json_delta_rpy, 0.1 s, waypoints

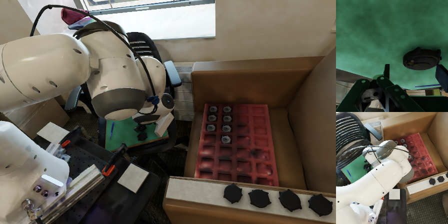R 458 84 -236, -2 69 -73, -100 -4 -1, 68. Camera 21 -546 545, 52 48 -71, 52 -83 -19

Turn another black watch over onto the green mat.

{"arm": {"position": {"x": -6.4, "y": -27.5, "z": 60.0}, "rotation": {"roll": -4.7, "pitch": 0.9, "yaw": -0.7}, "grip": 0.86}}
